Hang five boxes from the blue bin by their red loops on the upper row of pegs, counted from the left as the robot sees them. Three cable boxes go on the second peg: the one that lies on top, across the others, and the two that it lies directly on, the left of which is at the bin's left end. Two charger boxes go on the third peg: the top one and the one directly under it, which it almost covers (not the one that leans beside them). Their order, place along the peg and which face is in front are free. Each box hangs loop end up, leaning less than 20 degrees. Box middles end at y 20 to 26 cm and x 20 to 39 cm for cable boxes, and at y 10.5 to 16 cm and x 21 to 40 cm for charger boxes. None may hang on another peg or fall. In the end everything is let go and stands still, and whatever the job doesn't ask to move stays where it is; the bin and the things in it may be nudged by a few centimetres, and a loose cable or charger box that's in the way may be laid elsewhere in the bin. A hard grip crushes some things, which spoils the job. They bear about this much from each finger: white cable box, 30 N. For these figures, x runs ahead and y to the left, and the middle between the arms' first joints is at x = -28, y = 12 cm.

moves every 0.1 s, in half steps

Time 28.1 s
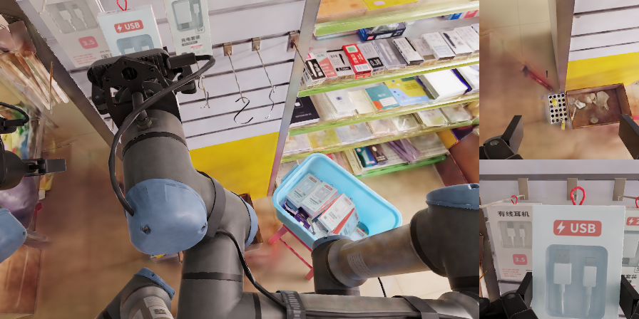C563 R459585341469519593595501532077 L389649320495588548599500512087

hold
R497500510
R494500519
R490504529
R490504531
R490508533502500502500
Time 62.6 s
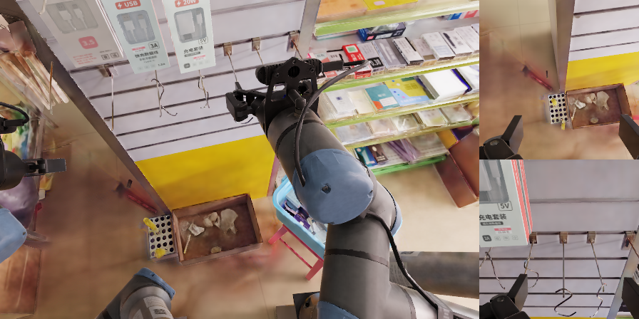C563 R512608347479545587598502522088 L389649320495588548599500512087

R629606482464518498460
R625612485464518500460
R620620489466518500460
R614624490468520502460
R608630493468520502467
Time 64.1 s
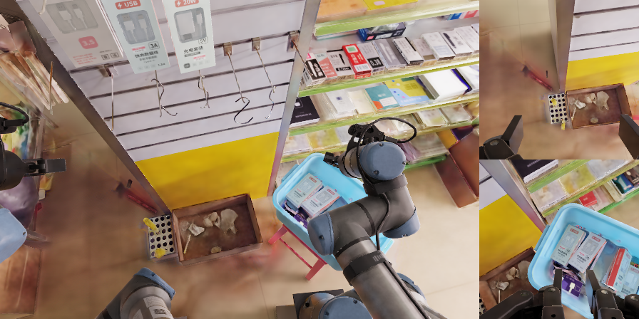C563 R577699348507591541594507468025 L389649320495588548599500512087

R552656533484526502500
R543658540486526502500
R539658543488526502500
R531658546492526499500
R526658550494526499500
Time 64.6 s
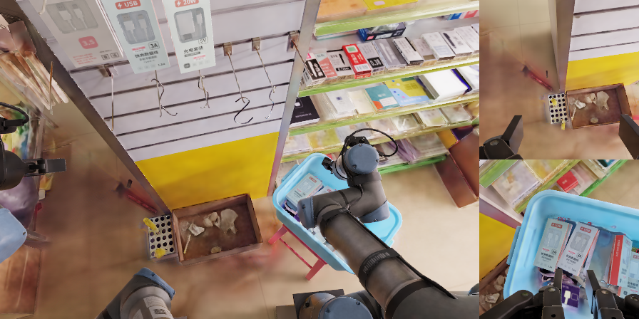C563 R585735358513594530586504449025 L389649320495588548599500512087

R522656553496526498500
R519658557496526500500
R515656556496524498500
R515658556496522500500
R512654548496518498500
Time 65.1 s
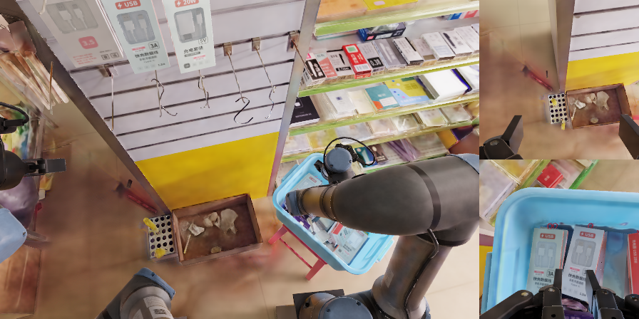C563 R589767369519595525576502435025 L389649320495588548599500512087

R510654546498516500500
R507648537498512500500
R506646535498510500500
R504630529
R503618525
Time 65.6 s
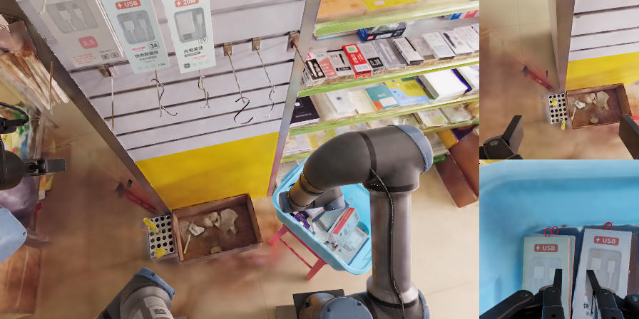C563 R590802378522595521570500429025 L389649320495588548599500512087

R502582516
R501556510
R501524504
R502512502
hold
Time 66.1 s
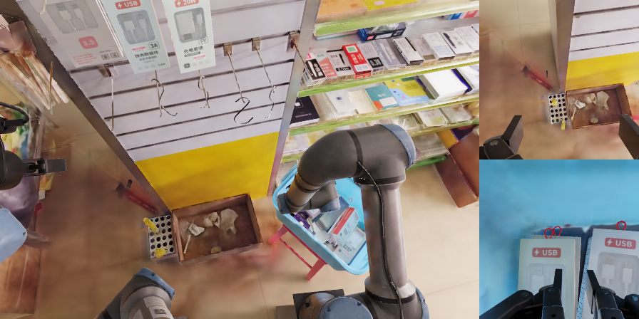C563 R590812380522595521570500428025 L389649320495588548599500512087

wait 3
R505504505
R511510511499500496500
R527520528495500491500
R538530537494498487500
R545536544494496487500
R543538540494496485500
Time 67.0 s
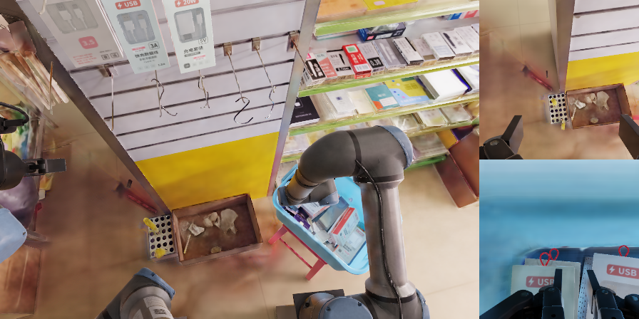C563 R596817386528594519570493429025 L389649320495588548599500512087

R531536528495498489500
R518536516497500494500
R505532505
R502526502
R500514498
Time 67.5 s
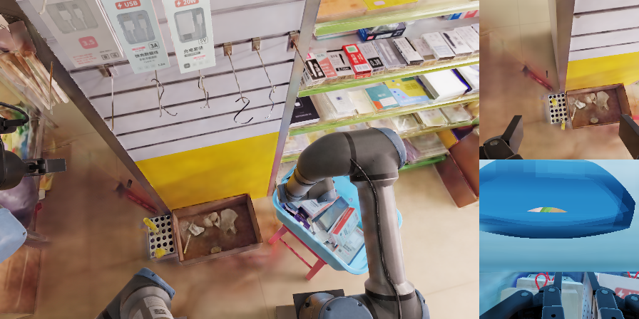C563 R600824390532593517570488430025 L389649320495588548599500512087

R500506500
R499500490
R497498477
R495496459
R494492455
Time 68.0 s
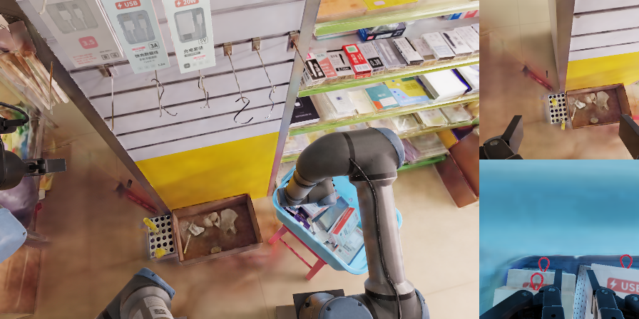C563 R600825385532593516570488430025 L389649320495588548599500512087

R495480459
R498472469
R484460480501500504500
R472454482503502506500
R448450477506502513500
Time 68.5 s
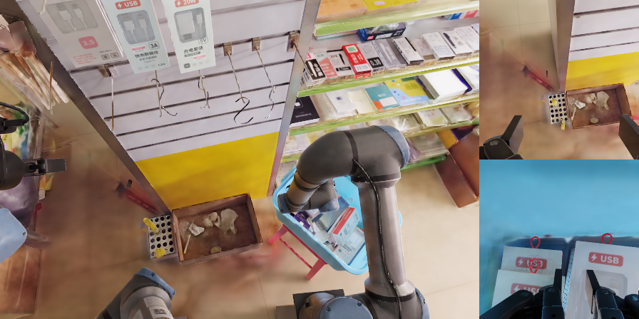C563 R597818379530594517570491429025 L389649320495588548599500512087

R435450470510504517500
R443462473508502515500
R460472483505502511500
R483488494
R490494497
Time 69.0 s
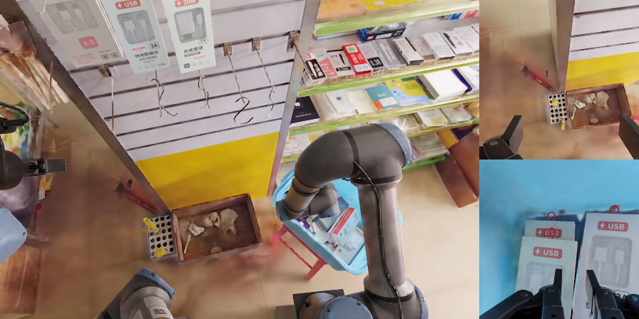C563 R588812374522595521570500428025 L389649320495588548599500512087

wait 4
R503506510502500498500
R507512523504500499500
R518530549508500497500
R527544562510500497500
R528548564510500497500
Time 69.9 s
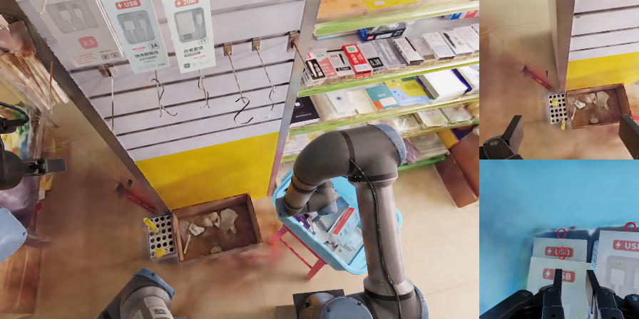C563 R590816382523594525570502428025 L389649320495588548599500512087

R524544551508500497500
R518538534
R513538522
R505532507
R498528500
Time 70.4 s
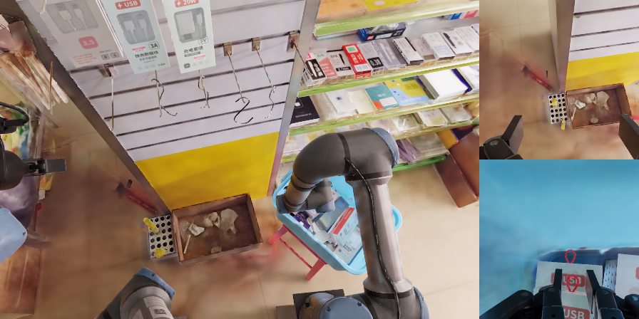C563 R593825389524593529570504428025 L389649320495588548599500512087

R498522498
R500522502
R504514502500500500489
R504510500500500500489
R502504500500500500489
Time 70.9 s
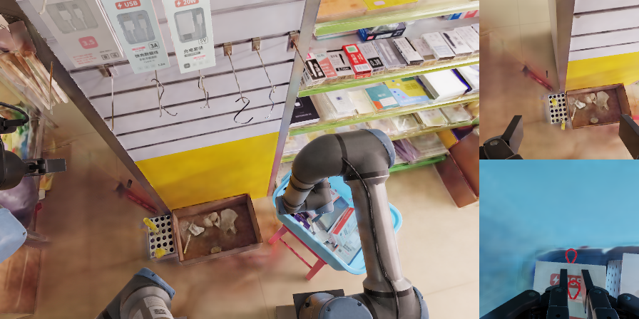C563 R593828390524593529570504428014 L389649320495588548599500512087

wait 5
R500488498
R500476498
R507454495498502500500
R511442495496502500500
R531454478490502501500
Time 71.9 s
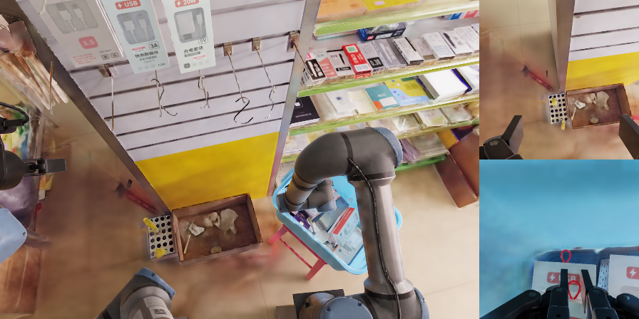C563 R595821388525593526569502428014 L389649320495588548599500512087

R547476462484502500500
R561494449480502500500
R561494451478502497500
R547506464484500498500
R533516476488500499500
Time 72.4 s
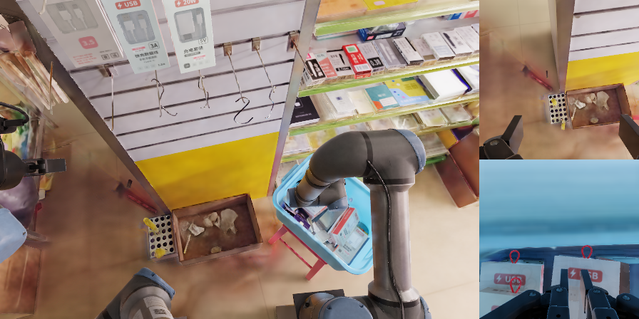C563 R606820378526596512568491427014 L389649320495588548599500512087

R515522492
R507524495
R500516500500500500510
R500508502500500500510
R500500502500500500510
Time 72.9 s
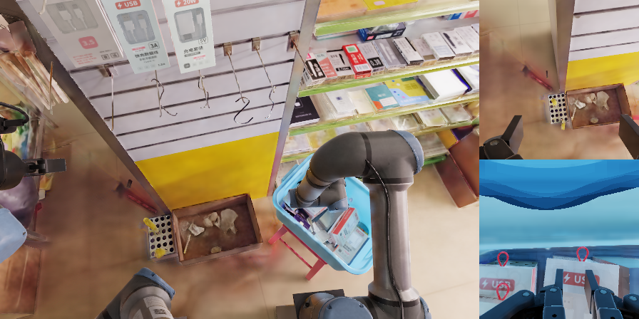C563 R608824377526596510568489428023 L389649320495588548599500512087

hold
R500488502
R500476502
R489458495496502501540
R477450487491504505540
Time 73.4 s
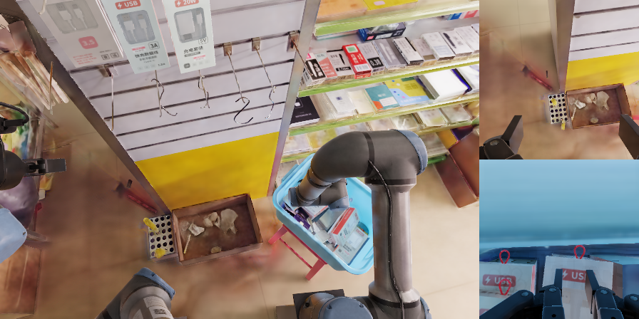C563 R607820376526596508568488428030 L389649320495588548599500512087

R459456475485508508540
R451466470481508510540
R444474465479508509540
R444474467479508509528
R444474467478508511515
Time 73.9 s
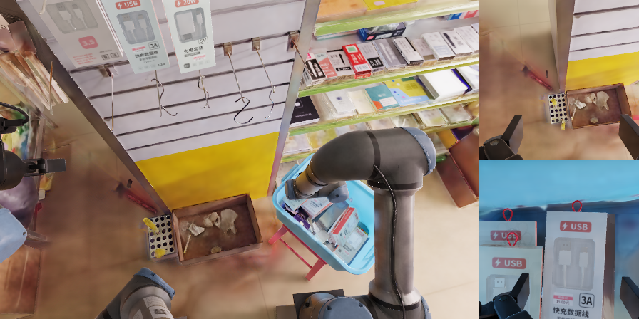C563 R596813368519598491564481426086 L389649320495588548599500512087

R444474467478510511500
R455478476483508510500
R464482483487506506500
R481490494494502503500
R490492499
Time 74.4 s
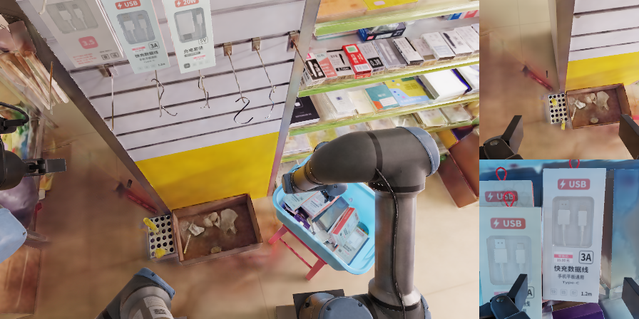C563 R588810363512597479562476425088 L389649320495588548599500512087

R498496504
R500496504
R500496504
R500496504
hold
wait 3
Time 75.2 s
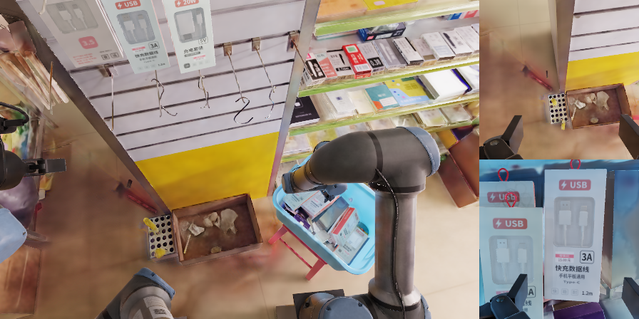C563 R588810364512597479562476425088 L389649320495588548599500512087

R499502508510496497460
R500504518521494495460
R499506524531492492460
R501508526533490492460
R501508524533490492467
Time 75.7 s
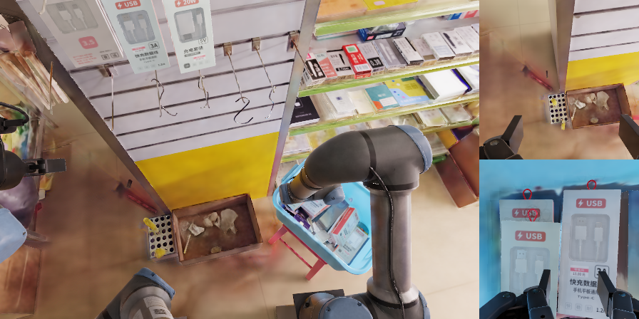C563 R588810369517598499565488425042 L389649320495588548599500512087

R501508526533490492477
R501508522531490492487
R501508520529490492500
R501506508517494494500
R500506502506498499500
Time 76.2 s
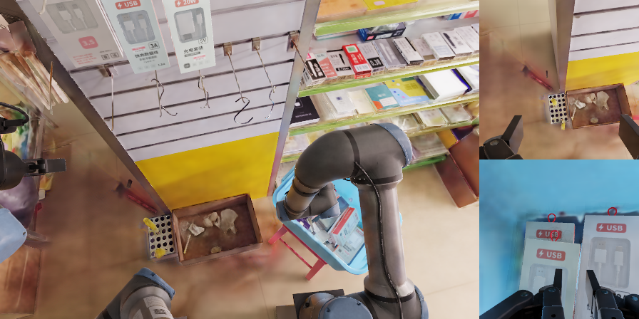C563 R588811374522595522570500428025 L389649320495588548599500512087

R500504496
R500504496
R502504496
R500504496
R500502496
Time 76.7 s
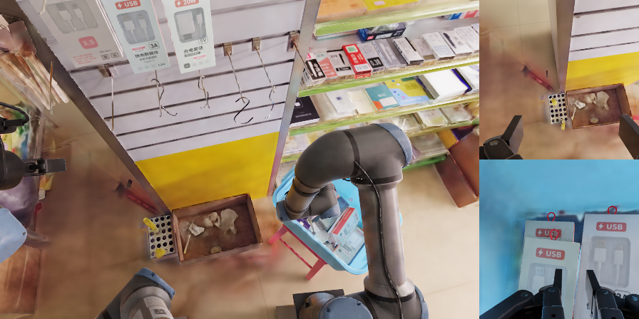C563 R588811374522595521570500428025 L389649320495588548599500512087

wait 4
R505508511500502498500
R507516521500502496500
R519534545503504492500
R525546560503506490500
R526550564505506491500
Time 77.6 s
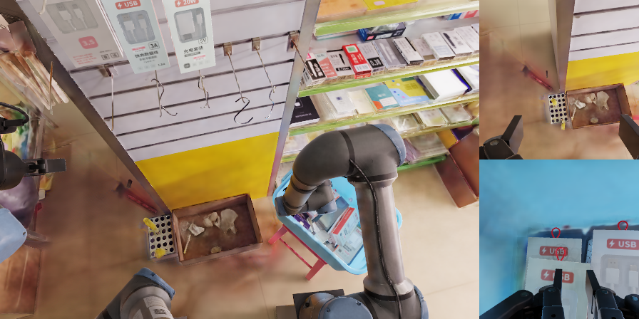C563 R590816381525594522568499427025 L389649320495588548599500512087

R522546553503506492500
R516540532
R514536520
R506530503
R498526500
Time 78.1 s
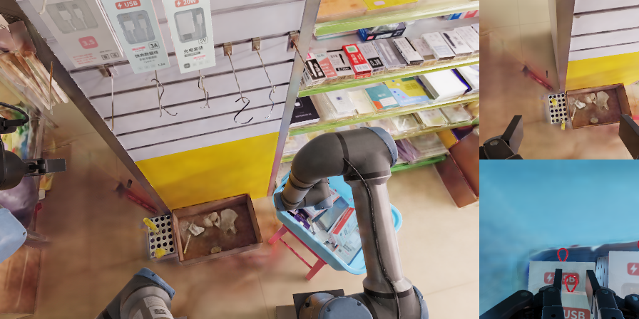C563 R594825388529593523566497425025 L389649320495588548599500512087

R498522498
R502520502
R503512504500500500489
R502508502500500500489
R500504502500500500489
